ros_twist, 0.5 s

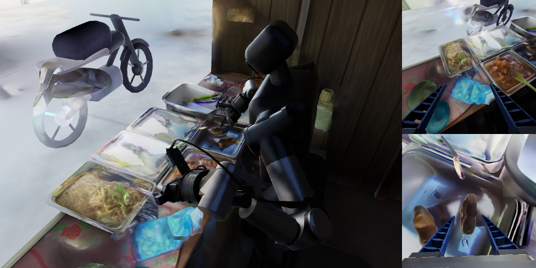R 324 -302 44, 46 25 -85, 48 -88 0, 65. L 247 405 290, 75 -32 -57, -42 -91 -4, 101. Camera -99 923 926, 34 -74 -58, -91 -41 0

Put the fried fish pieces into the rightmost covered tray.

right_twist: {linear: {x: 0.008, y: 0.003, z: -0.014}, angular: {x: 0.01, y: 0.00, z: -0.01}}
right_gripper: {position: 0.048}
left_twist: {linear: {x: 0.000, y: 0.000, z: 0.000}, angular: {x: 0.00, y: 0.00, z: 0.00}}
left_gripper: {position: 0.101}
